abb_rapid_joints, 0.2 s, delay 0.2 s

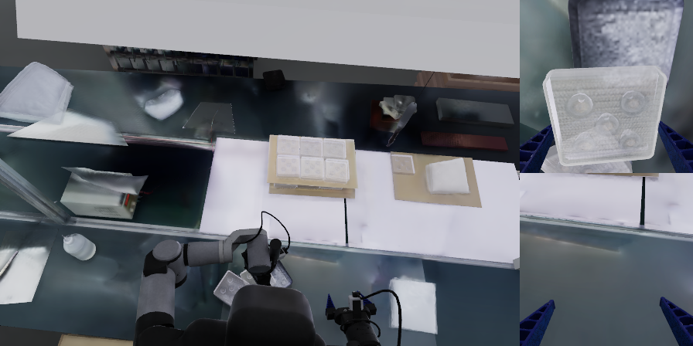R joints 43 -53 11 -131 25 15 -28, 256 -303 99, 82 16 -55, 19 -98 0, 103. L joints -66 29 -65 -97 67 90 63, 286 13 90, -7 -5 -100, -79 -61 9, 102. Camera 25 0 1352, 49 3 -87, 9 -100 2
T_ROB_R: MoveAbsJ [42.8,-53.4,11.5,-130.7,24.8,14.6,-28.2], vmax, fine, tool0;
T_ROB_R: g_MoveTo 103.4;
T_ROB_L: MoveAbsJ [-66.5,28.6,-65.5,-96.5,66.8,90.3,62.8], vmax, fine, tool0;
T_ROB_L: g_MoveTo 101.6;

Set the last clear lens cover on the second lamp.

T_ROB_L: MoveAbsJ [-68.2,25.2,-66.2,-93.9,66.6,90.5,61.8], vmax, fine, tool0;
T_ROB_L: g_MoveTo 95.6;
